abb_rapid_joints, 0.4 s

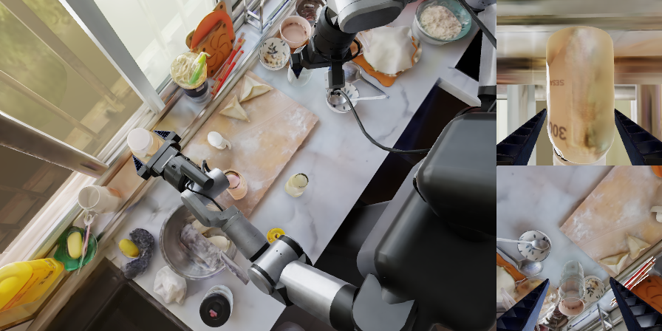R joints -116 -75 97 -98 66 -79 1, 396 -227 267, -3 6 -100, 71 70 2, 88. L joints -49 15 -5 -54 1 26 -112, 705 197 131, 90 -4 -44, 3 100 -2, 97. Camera 296 225 1039, 12 -17 -98, -81 -58 0
T_ROB_R: MoveAbsJ [-116.2,-75.0,96.9,-98.0,66.1,-79.2,0.7], vmax, fine, tool0;
T_ROB_R: g_MoveTo 88.2;
T_ROB_L: MoveAbsJ [-48.6,15.5,-4.8,-54.5,0.6,25.5,-111.7], vmax, fine, tool0;
T_ROB_L: g_MoveTo 96.9;

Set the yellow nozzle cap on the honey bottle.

T_ROB_R: g_MoveTo 88.5;
T_ROB_L: MoveAbsJ [-44.8,15.9,-5.0,-62.5,0.7,29.7,-111.4], vmax, fine, tool0;
